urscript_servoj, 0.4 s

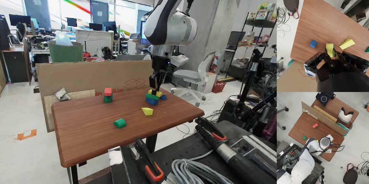R joints -12 35 3 -115 -5 151 -35, 595 -89 62, 1 0 -100, -50 87 0, 29. Camera 114 315 319, 77 -50 -40, -50 -86 9
servoj([-0.2116, 0.6111, 0.0557, -2.0052, -0.0877, 2.6298, -0.6058])
rq_move(172)

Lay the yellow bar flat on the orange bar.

servoj([-0.1504, 0.5740, 0.0703, -1.9601, -0.0780, 2.5410, -0.5426])
rq_move(255)
